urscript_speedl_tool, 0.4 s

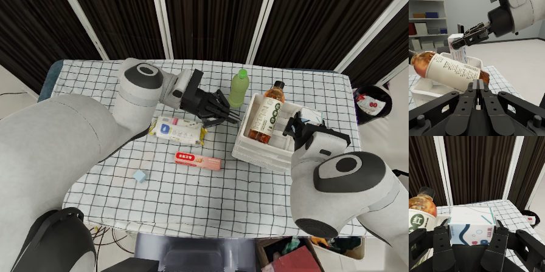R 298 562 271, 30 41 86, 95 -1 -33, 50. L 86 578 284, 91 26 -32, -33 0 -94, 1. Camera 861, 0 93 37, 100 0 0

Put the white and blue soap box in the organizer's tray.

speedl(in_tool([-0.034, 0.000, 0.003, 0.01, 0.14, 0.00]), a=5) # right
rq_move(224) # right
speedl(in_tool([0.000, 0.000, 0.000, 0.00, 0.00, 0.00]), a=5) # left
rq_move(253) # left
